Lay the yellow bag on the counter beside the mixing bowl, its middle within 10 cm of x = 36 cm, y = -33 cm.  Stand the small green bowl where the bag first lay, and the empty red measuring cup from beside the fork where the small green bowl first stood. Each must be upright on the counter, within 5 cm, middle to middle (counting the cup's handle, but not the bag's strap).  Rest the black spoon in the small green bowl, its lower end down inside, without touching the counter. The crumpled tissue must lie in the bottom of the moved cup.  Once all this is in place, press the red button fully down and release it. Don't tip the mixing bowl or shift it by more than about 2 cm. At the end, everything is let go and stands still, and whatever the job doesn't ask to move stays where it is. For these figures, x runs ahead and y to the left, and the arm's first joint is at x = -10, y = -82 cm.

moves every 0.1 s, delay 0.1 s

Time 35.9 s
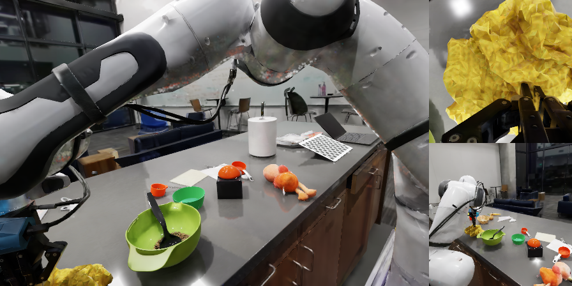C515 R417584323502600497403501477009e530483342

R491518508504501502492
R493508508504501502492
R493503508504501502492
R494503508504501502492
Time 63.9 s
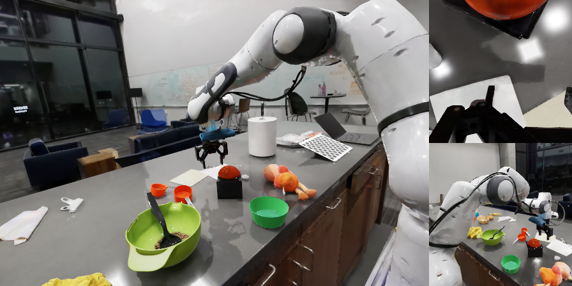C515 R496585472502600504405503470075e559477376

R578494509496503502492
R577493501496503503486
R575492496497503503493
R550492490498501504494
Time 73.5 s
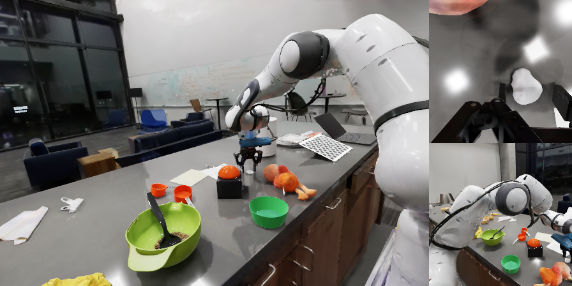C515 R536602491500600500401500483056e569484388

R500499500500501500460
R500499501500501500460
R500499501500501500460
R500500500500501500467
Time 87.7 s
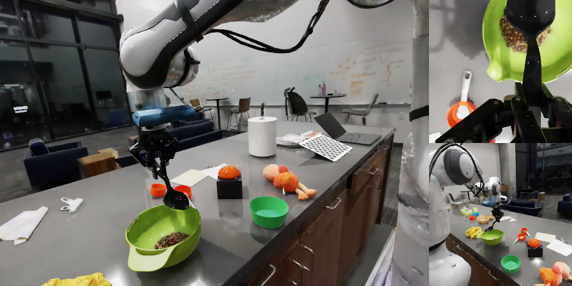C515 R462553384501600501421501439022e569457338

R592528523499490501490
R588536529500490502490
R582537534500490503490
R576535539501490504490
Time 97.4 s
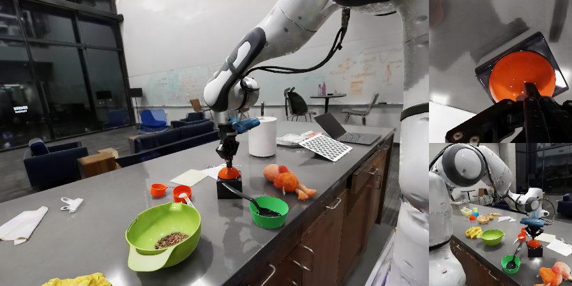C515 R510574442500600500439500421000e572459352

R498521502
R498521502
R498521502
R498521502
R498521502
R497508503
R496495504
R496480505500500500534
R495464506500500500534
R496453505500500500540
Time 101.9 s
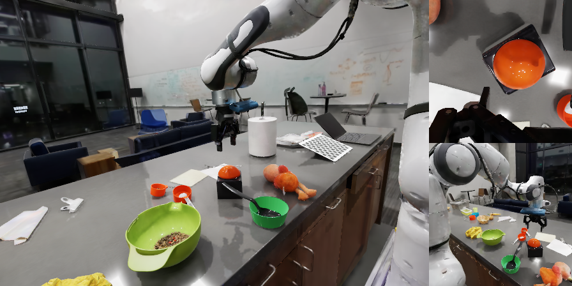C515 R509558444500600500439500421088e575457349

hold
hold
hold
hold
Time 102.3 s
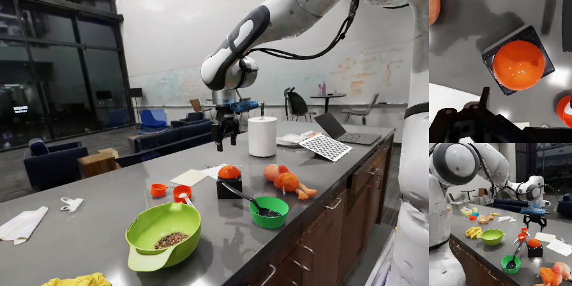C515 R509558443500600500439500421088e575457349

hold
hold
hold
hold
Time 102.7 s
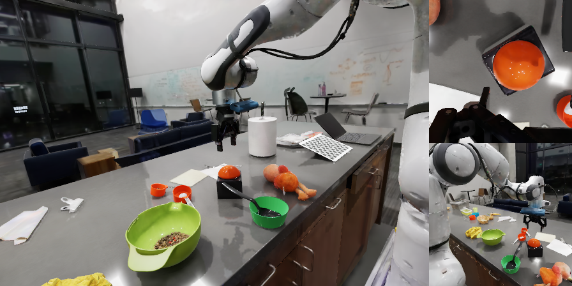C515 R509558443500600500439500421088e575457349

done
